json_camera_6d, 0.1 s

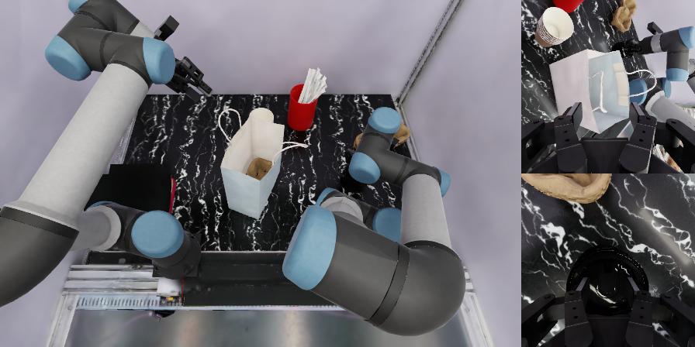R 335 0 998, 6 47 88, 72 59 -37, 43. L -151 -203 738, 67 50 55, 63 1 -77, 55. Camera 941, 0 -52 -86
{"right": {"position": [0.335, 0.000, 0.998], "rotation": [0.695, -0.653, 0.302, 0.717, 0.592, -0.369], "gripper": 0.043}, "left": {"position": [-0.151, -0.203, 0.738], "rotation": [0.387, -0.868, 0.311, 0.634, 0.006, -0.773], "gripper": 0.055}}

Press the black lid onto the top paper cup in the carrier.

{"right": {"position": [0.334, -0.012, 0.979], "rotation": [0.695, -0.653, 0.301, 0.717, 0.592, -0.369], "gripper": 0.052}, "left": {"position": [-0.142, -0.226, 0.735], "rotation": [0.385, -0.869, 0.312, 0.635, 0.004, -0.773], "gripper": 0.078}}
